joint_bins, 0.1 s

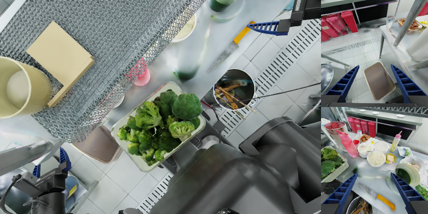R joints 44 -58 -68 -96 56 -83 27, 234 -509 289, 70 40 -59, 49 -87 0, 102. L joints -6 17 31 -127 -136 -86 -64, 423 316 147, 74 -23 -63, -29 -96 1, 96. Camera 255 -118 752, -2 1 -100, -74 -67 1

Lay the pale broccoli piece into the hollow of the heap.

128 128 128 128 128 128 128 255 135 157 117 124 146 128 109 213
